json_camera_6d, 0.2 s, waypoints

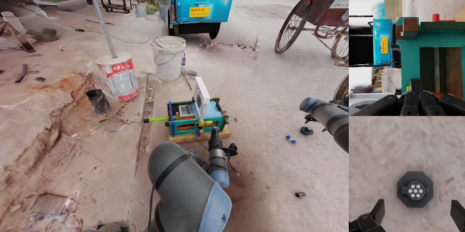R 910 68 793, 22 50 83, 69 52 -50, 85. L 234 59 722, 15 -71 69, 2 70 71, 0. Camera 750, -3 -66 -75
{"right": {"position": [0.910, 0.068, 0.793], "rotation": [0.685, -0.691, 0.233, 0.693, 0.519, -0.500], "gripper": 0.085}, "left": {"position": [0.234, 0.059, 0.722], "rotation": [0.988, 0.092, -0.121, 0.023, 0.699, 0.715], "gripper": 0.000}}

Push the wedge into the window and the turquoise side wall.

{"right": {"position": [0.910, 0.069, 0.792], "rotation": [0.686, -0.690, 0.233, 0.693, 0.519, -0.501], "gripper": 0.086}, "left": {"position": [0.230, 0.064, 0.716], "rotation": [0.988, 0.090, -0.124, 0.026, 0.698, 0.715], "gripper": 0.000}}
